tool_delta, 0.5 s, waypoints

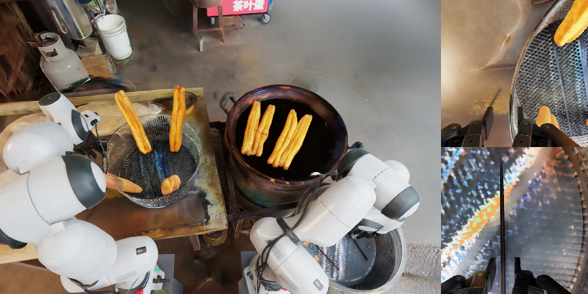R 681 1292 296, 0 100 -1, 92 0 39, 27. L -505 963 556, 6 100 0, 99 -6 16, 35. Camera 1182, 1 85 53, 100 -2 0

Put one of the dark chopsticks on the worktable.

R500496507500501498499 L500500500500500500499
